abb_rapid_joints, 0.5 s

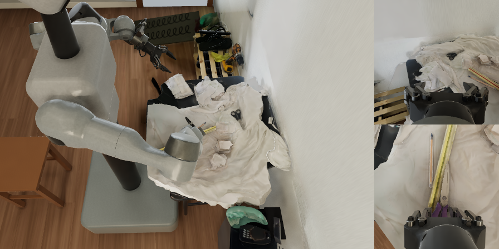R joints 27 69 -112 94 128 -19 4, 332 5 20, -13 38 -92, 60 -71 -38, 40. L joints 118 -68 -72 -136 -23 34 31, 290 338 241, 77 -20 -61, -27 -96 -2, 89. Camera 347 -623 1239, 1 52 -85, 100 -1 0
T_ROB_R: MoveAbsJ [27.2,68.8,-112.4,94.3,128.3,-19.5,4.2], vmax, fine, tool0;
T_ROB_R: g_MoveTo 40.3;
T_ROB_L: MoveAbsJ [117.7,-68.0,-72.2,-136.1,-22.7,33.9,31.5], vmax, fine, tool0;
T_ROB_L: g_MoveTo 89.4;

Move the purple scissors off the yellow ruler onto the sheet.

T_ROB_R: MoveAbsJ [27.2,68.8,-112.4,94.3,128.2,-19.5,4.1], vmax, fine, tool0;
T_ROB_R: g_MoveTo 0.0;
